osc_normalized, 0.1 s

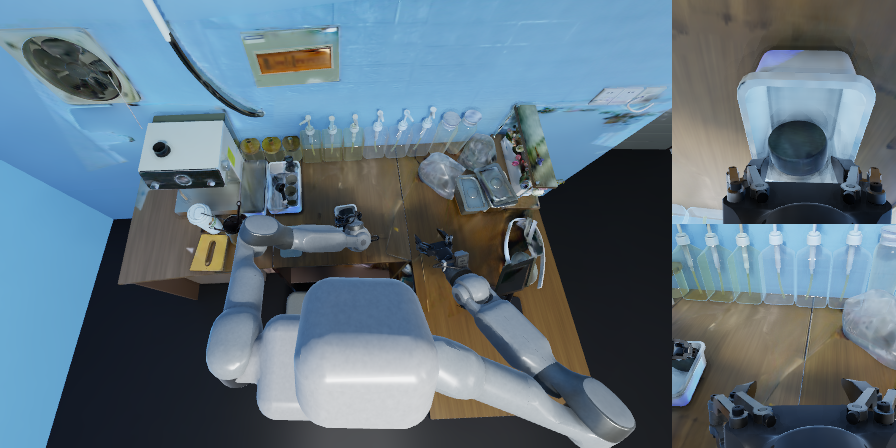R 416 -340 213, 79 21 -58, 25 -97 0, 89. L 558 -44 54, 63 9 -77, -19 98 -5, 68. Camera 44 -6 1276, 35 1 -94, 1 -100 0

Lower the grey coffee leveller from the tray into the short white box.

[0.000, 0.000, 0.000, 0.000, 0.000, 0.000, -1.00, 0.004, 0.013, 0.077, -0.034, 0.011, 0.009, -0.52]
